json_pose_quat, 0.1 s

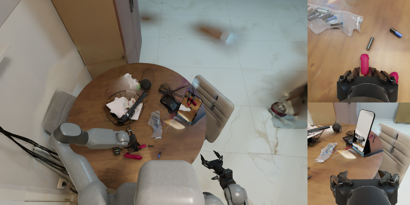R 298 -330 179, 80 21 -56, 25 -97 0, 89. L 381 121 12, 11 -33 -94, -94 -34 1, 30. Camera 19 -13 1325, 50 2 -87, 0 -100 -2
{"right": {"position": [0.298, -0.330, 0.179], "rotation": [0.061, -0.877, -0.111, -0.463], "gripper": 0.089}, "left": {"position": [0.381, 0.121, 0.012], "rotation": [0.106, 0.806, -0.565, 0.145], "gripper": 0.030}}

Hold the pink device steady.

{"left": {"position": [0.382, 0.121, 0.013], "rotation": [0.106, 0.805, -0.565, 0.146], "gripper": 0.036}}
